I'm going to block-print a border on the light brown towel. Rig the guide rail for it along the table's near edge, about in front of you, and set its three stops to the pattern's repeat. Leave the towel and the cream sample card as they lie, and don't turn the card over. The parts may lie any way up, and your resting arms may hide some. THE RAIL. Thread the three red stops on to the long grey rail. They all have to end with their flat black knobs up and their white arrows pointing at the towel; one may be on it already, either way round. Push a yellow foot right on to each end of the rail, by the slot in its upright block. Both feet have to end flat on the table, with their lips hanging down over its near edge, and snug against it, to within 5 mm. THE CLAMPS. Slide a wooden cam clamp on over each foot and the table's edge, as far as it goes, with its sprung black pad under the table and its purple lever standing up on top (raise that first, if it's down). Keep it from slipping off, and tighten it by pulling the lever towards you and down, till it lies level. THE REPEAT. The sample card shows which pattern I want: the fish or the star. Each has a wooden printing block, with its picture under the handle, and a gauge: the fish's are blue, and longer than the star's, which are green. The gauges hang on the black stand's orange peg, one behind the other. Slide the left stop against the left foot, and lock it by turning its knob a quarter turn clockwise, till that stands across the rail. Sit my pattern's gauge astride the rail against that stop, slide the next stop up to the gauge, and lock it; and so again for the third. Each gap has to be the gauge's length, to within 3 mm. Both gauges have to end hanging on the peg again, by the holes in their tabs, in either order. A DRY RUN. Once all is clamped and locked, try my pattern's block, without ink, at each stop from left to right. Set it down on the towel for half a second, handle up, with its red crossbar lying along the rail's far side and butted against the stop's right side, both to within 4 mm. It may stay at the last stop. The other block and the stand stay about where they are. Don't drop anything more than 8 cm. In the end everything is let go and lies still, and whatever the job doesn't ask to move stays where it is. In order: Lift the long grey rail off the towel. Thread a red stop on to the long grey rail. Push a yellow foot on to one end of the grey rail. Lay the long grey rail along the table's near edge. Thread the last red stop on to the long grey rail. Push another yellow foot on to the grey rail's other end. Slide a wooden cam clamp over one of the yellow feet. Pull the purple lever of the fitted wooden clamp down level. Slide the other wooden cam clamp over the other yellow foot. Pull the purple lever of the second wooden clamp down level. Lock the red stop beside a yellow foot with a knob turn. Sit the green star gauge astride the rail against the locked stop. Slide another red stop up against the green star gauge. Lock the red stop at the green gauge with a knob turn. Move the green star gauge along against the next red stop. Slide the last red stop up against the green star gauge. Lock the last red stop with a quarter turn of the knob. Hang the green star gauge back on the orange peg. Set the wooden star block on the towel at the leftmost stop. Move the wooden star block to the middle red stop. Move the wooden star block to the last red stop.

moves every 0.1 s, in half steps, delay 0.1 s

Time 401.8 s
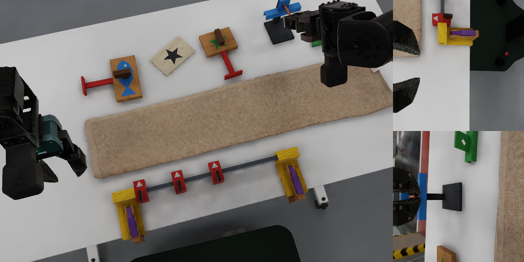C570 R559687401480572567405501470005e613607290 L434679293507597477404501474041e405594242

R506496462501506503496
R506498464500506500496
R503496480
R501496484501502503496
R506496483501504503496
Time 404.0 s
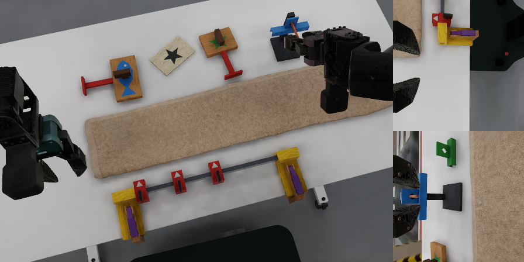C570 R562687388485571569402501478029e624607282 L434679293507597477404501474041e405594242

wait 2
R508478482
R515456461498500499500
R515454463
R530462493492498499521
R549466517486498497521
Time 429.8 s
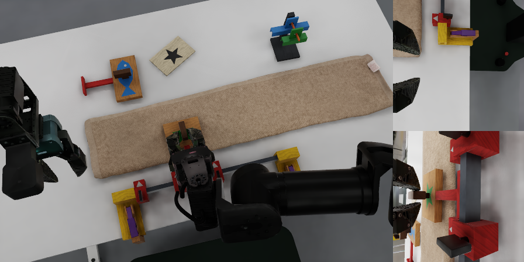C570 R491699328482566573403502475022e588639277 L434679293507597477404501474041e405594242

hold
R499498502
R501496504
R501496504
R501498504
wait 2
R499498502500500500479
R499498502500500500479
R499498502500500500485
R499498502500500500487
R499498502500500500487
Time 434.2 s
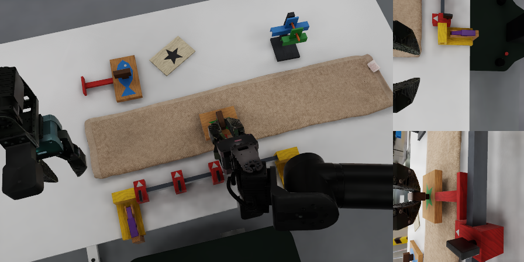C570 R514696334482565574403502474014e609632275 L434679293507597477404501474041e405594242

R496514494
R497516495
R497514495
R497508495497500501514
R497504495497500501509
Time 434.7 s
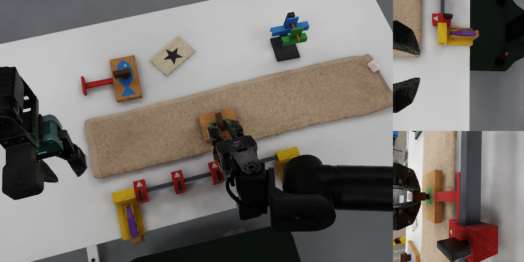C570 R514699334482565573403502475014e608633274 L434679293507597477404501474041e405594242

R497502495498500499507
R497500497
R497500497
hold
hold
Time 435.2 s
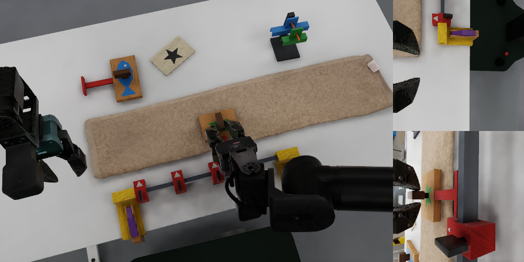C570 R514699334482566573403501475022e608633274 L434679293507597477404501474041e405594242

R499498502
R499496504
R499496504
R499496504
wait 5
R500500500500500500479
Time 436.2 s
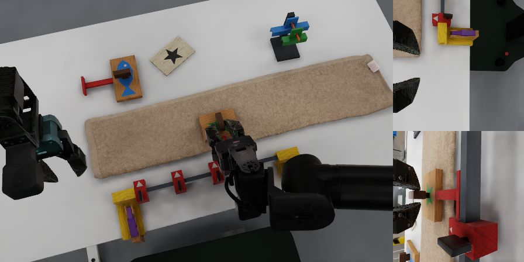C570 R514699334482566573403501474022e608633275 L434679293507597477404501474041e405594242

R500500500500500500479
R500500500500500500485
R500500500500500500487
R500500500502500501487
R500500500502500501487
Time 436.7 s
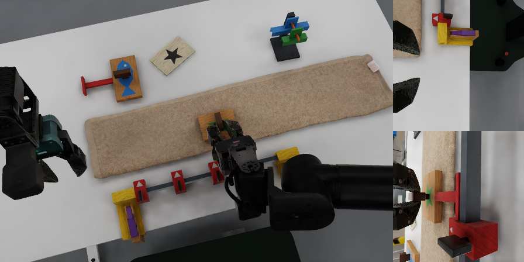C570 R514699334482566573403502475014e608633275 L434679293507597477404501474041e405594242

R499496497
R499490497
R499496497
R498506499
R498508499
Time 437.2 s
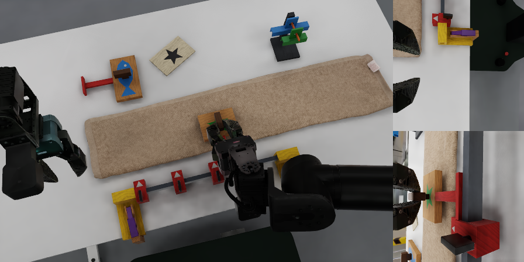C570 R513698334482566573403502475014e608633275 L434679293507597477404501474041e405594242

R498504499500500500517
R498502499500500500517
R498500499500500500515
R501502498500500500507
hold
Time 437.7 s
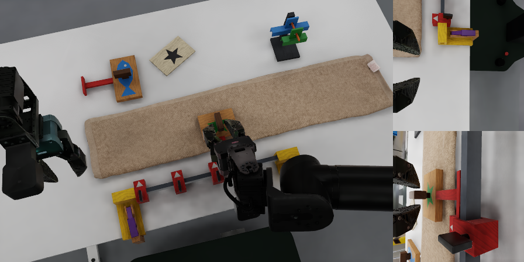C570 R513699334482566573403501475029e608633275 L434679293507597477404501474041e405594242

hold
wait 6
R508478477
R513456454
R526448454
R541450467
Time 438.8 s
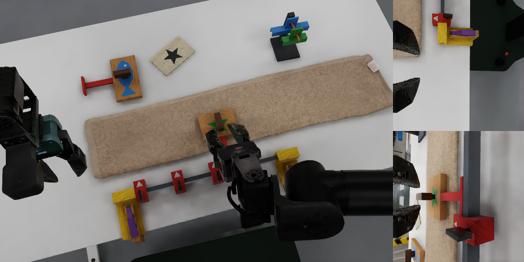C570 R515693328482566573403501475030e611632274 L434679293507597477404501474041e405594242

R551458492500500500520
R550464508500500500520
R548470514500500500516
R540472513500500500506
R530476510
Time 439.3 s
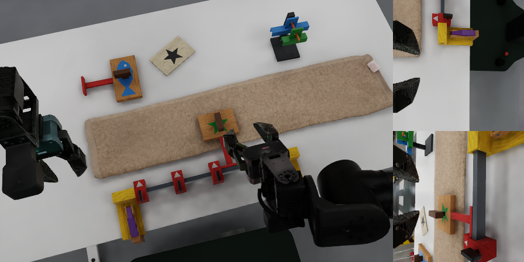C570 R526685327482566573403501475048e622624272 L434679293507597477404501474041e405594242

R516484508
R513488506
R515488505
R516486508
R513488506
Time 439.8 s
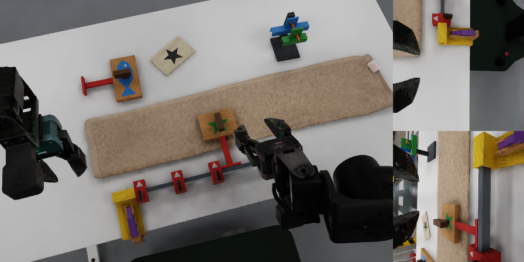C570 R532682328482566573403501475050e627620271 L434679293507597477404501474041e405594242

R511488506
R511490506
R511488506
R509492503
R503494503
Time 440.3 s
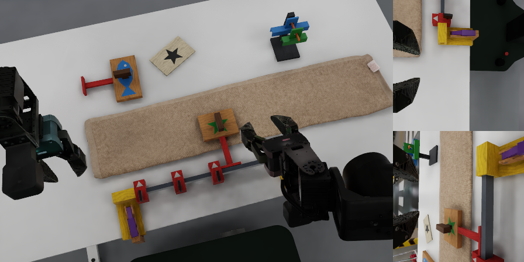C570 R535680329482566573403501475050e630617270 L434679293507597477404501474041e405594242

R499496502
R499496502
R499496502
R499496502
hold
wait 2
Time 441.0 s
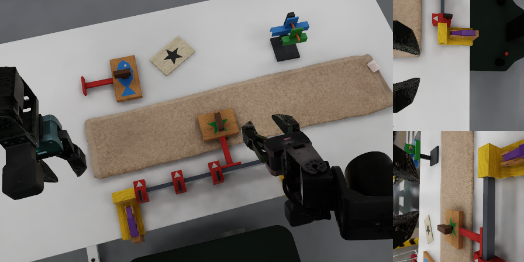C570 R535679329482566573403501475050e630616270 L434679293507597477404501474041e405594242

hold
hold
hold
hold
hold
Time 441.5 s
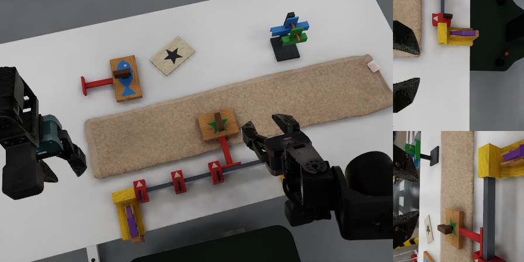C570 R535679329482566573403501475050e630616270 L434679293507597477404501474041e405594242

hold
hold
hold
hold
hold
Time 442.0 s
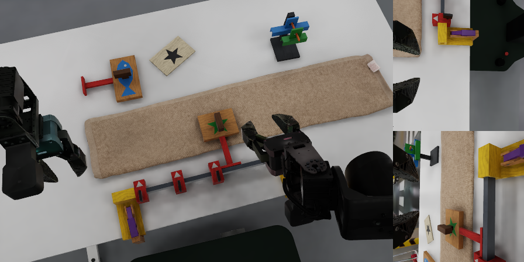C570 R535679329482566573403501475050e630616270 L434679293507597477404501474041e405594242

done
